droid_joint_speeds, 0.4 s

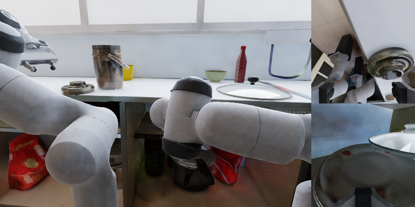R joints -91 -79 109 -109 15 163 122, 658 -32 461, 73 -52 -44, -57 -82 2, 0. L joints -83 -57 89 -63 20 48 -19, 371 650 776, -20 -66 -72, 95 -30 0, 78. Camera -387 71 839, 96 11 -26, 11 -99 0

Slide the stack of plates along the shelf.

[0.02, -0.01, 0.00, 0.00, 0.00, 0.00, 0.01, 1.00, 0.00, 0.00, 0.00, 0.00, 0.00, 0.00, 0.00, 0.00]
